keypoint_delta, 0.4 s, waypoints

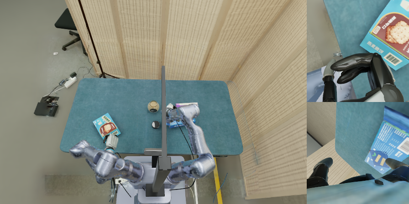R 195 1157 574, 64 69 -33, -27 61 74, 98, tips 2 76 131, -8 162 133, -17 81 89, -32 82 77, -48 77 69. L -290 1239 404, -32 94 11, 33 1 94, 96, tips 15 72 135, 25 159 140, 39 80 103, 47 80 80, 66 76 77. Camera 1318, 2 85 52, 100 -3 0

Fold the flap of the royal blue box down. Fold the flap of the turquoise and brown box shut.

R481504494506486495505501496t500501500i500499500 L499500500501499507497499494t500501499i500499500
